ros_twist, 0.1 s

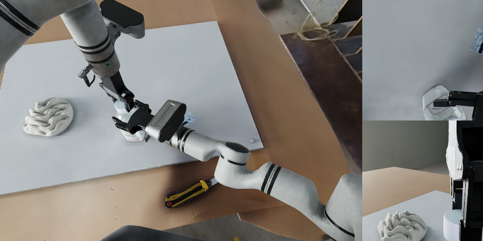R 394 224 169, 36 90 -26, 93 -37 -1, 55. L 393 217 222, 0 0 -100, -42 -91 0, 37. Camera 128 17 708, 44 8 -89, 17 -99 0

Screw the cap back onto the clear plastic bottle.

right_twist: {linear: {x: 0.000, y: 0.000, z: 0.000}, angular: {x: 0.00, y: 0.00, z: 0.00}}
right_gripper: {position: 0.037}
left_twist: {linear: {x: -0.001, y: -0.003, z: -0.034}, angular: {x: 0.00, y: 0.00, z: 0.00}}
left_gripper: {position: 0.032}
